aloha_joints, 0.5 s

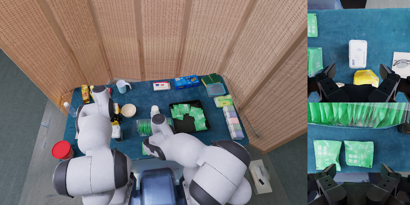R joints -1 -19 52 -165 25 148 -25, 244 -19 118, 0 -6 -100, 13 -99 6, 85. L joints 25 -27 -18 -159 -8 125 145, 326 301 212, -12 0 -99, -10 100 1, 85. Camera -152 1 1215, 54 3 -84, 2 -100 -2
[0.444, -0.479, -0.306, -2.768, -0.145, 2.181, 2.525, 1.00, -0.010, -0.335, 0.906, -2.879, 0.436, 2.583, -0.431, 1.00]

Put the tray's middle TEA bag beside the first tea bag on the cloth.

done
